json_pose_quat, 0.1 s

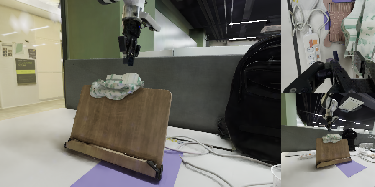R 684 35 352, -16 1 -99, -99 3 16, 34. Camera 87 -332 315, 88 45 -13, 46 -89 2
{"arm": {"position": [0.684, 0.035, 0.352], "rotation": [0.055, 0.695, -0.714, -0.058], "gripper": 0.034}}

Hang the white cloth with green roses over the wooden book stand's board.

{"arm": {"position": [0.686, 0.035, 0.352], "rotation": [0.055, 0.696, -0.714, -0.058]}}
